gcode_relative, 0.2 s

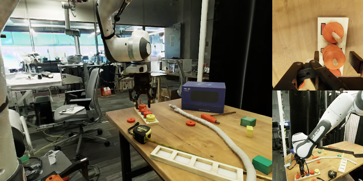R 559 245 35, 0 -1 -100, 90 -44 0, 53. Camera 53 -316 276, 63 75 -21, 76 -65 -3

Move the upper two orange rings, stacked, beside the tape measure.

G91 G1 X0.0 Y0.2 Z0.4 A0.0 B0.0 C0.0 S52.8
